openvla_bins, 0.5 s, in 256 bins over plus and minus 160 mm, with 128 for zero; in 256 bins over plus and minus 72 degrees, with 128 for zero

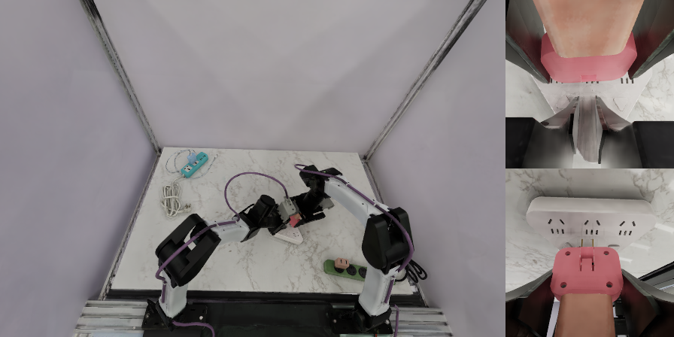R 165 197 844, -20 66 72, 38 73 -57, 65. L 128 227 865, 78 13 61, 34 73 -59, 16. Camera 876, 3 -62 -79

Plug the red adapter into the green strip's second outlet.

128 128 128 128 128 128 72 128 128 128 128 128 128 49
